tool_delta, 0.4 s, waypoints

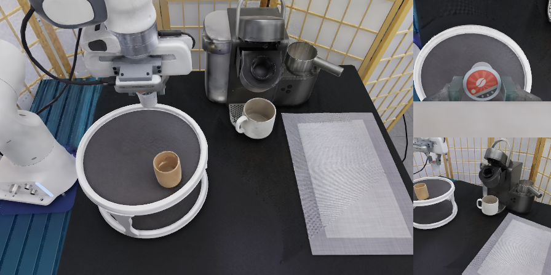R -129 476 470, -1 100 1, 100 1 5, 49. Camera 785, 0 81 58, 100 0 0

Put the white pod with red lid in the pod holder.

R507652466499530502499
